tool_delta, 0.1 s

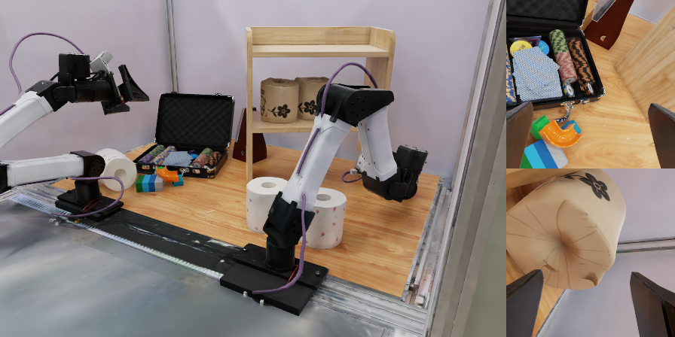R 420 458 1057, 11 18 98, 35 -93 13, 72. L -349 273 1183, 58 14 81, 76 -46 -46, 91. Camera 553, 0 38 92, 100 0 0

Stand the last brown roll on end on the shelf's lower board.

R496498504501499503501 L500500500500500500500
